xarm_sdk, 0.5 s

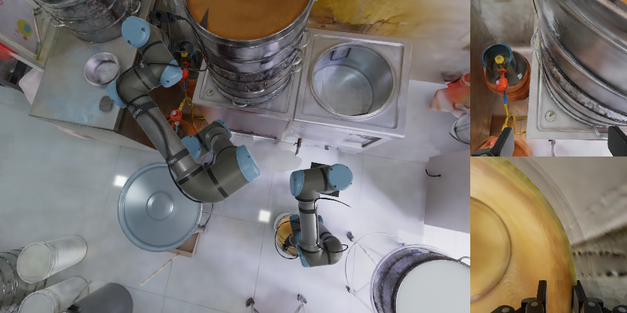R -497 -302 -518, -41 17 -90, -83 35 44, 27. L 369 413 521, 48 0 -88, 3 -100 1, 87. Camera -133 1 1296, 14 12 -98, 20 -97 -9
right.set_servo_cartesian([-496.7, -301.9, -518.4, 153.9, -0.2, -112.9])
right.set_gripper_position(261)
left.set_servo_cartesian([368.8, 412.6, 521.2, 179.3, -28.5, 2.0])
left.set_gripper_position(846)

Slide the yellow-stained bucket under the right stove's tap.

right.set_servo_cartesian([-495.0, -302.2, -524.5, 154.0, -0.1, -112.8])
right.set_gripper_position(256)
